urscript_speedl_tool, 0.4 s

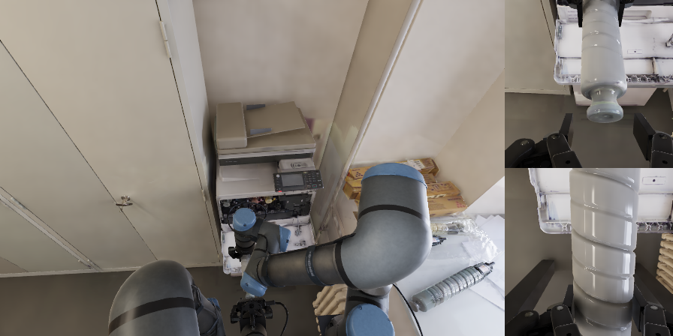R -26 967 408, 1 100 0, 99 -1 10, 49. L -11 957 245, -8 71 70, 99 0 11, 57. Camera 983, 0 72 69, 100 0 0

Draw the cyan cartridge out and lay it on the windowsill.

speedl(in_tool([-0.001, 0.001, -0.016, 0.00, 0.00, 0.00]), a=5) # right
rq_move(229) # right
speedl(in_tool([-0.008, 0.000, -0.045, 0.00, 0.00, 0.00]), a=5) # left
rq_move(88) # left
